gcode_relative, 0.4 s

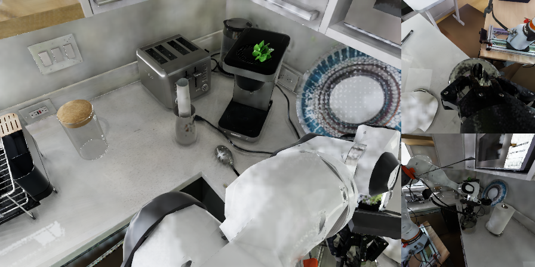R 375 -327 128, -57 -14 -81, -19 98 -4, 32. Camera 92 -54 802, 62 23 -75, 35 -94 0

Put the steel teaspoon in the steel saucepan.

G91 G1 X-2.5 Y-0.8 Z-18.1 A0.3 B-2.2 C0.0 S0.0
